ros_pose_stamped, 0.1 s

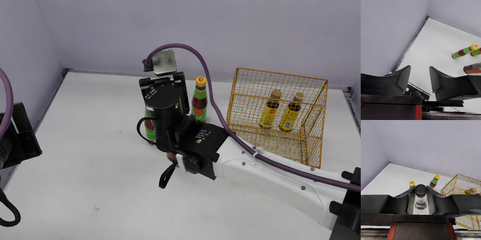R 366 82 310, 97 23 -10, 24 -97 11, 30. L 183 359 322, 78 40 -48, 45 -89 0, 54. Camera -107 -1 777, 64 7 -77, 10 -100 0
right_pose: {position: {x: 0.3664, y: 0.0823, z: 0.3096}, orientation: {x: -0.732, y: -0.124, z: -0.669, w: 0.041}}
right_gripper: {position: 0.0298}
left_pose: {position: {x: 0.1832, y: 0.3591, z: 0.3220}, orientation: {x: -0.837, y: -0.199, z: -0.496, w: 0.120}}
left_gripper: {position: 0.0537}

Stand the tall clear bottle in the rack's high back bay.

right_pose: {position: {x: 0.3646, y: 0.0627, z: 0.3592}, orientation: {x: -0.715, y: -0.101, z: -0.688, w: 0.064}}
right_gripper: {position: 0.0000}
left_pose: {position: {x: 0.1832, y: 0.3591, z: 0.3218}, orientation: {x: -0.837, y: -0.198, z: -0.496, w: 0.120}}
left_gripper: {position: 0.0543}
